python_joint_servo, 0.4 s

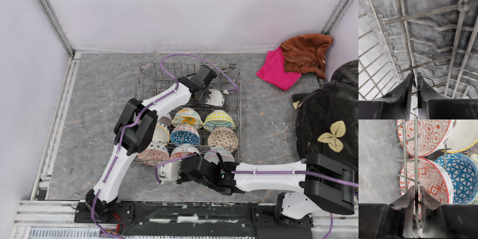R joints 73 86 42 2 16 -32, 164 36 90, 46 62 -64, 84 -6 54, 11. L joints -39 138 113 -35 -12 66, 488 2 51, 51 -16 -84, -83 16 -54, 7. Camera -143 26 978, 48 2 -88, 2 -100 -2
right.servo_j([1.278, 1.495, 0.732, 0.036, 0.278, -0.552])
right.gripper.move(0.011)
left.servo_j([-0.680, 2.405, 1.972, -0.608, -0.206, 1.153])
left.gripper.move(0.007)

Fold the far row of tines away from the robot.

right.servo_j([1.293, 1.499, 0.730, 0.028, 0.241, -0.540])
right.gripper.move(0.000)
left.servo_j([-0.653, 2.488, 1.914, -0.454, -0.242, 1.189])
left.gripper.move(0.000)
